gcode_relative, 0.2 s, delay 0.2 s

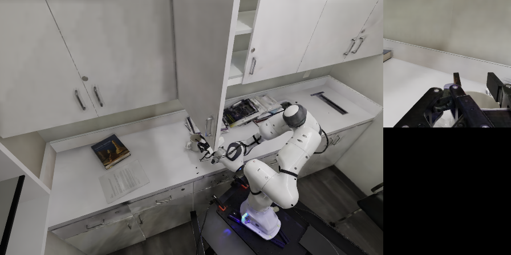R 539 -78 176, 100 6 0, 6 -99 13, 41. Camera -100 558 1185, 53 -47 -71, -67 -75 0

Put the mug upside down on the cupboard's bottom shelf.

G91 G1 X2.4 Y5.6 Z-11.9 A0.8 B2.0 C-1.9 S40.2
